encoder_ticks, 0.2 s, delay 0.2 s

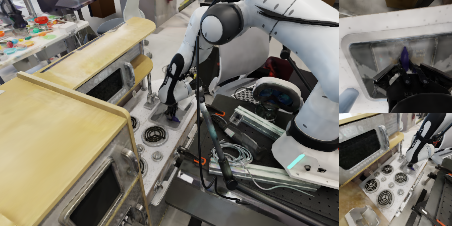R joints -15 71 -3 -95 12 166 -24, 559 -191 -51, -1 1 -100, 5 100 1, 27. Camera 186 539 769, 34 -64 -69, -88 -47 0
1880,2859,2008,973,2182,3941,1769,27

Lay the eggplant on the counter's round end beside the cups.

1879,2854,2009,965,2182,3944,1768,0
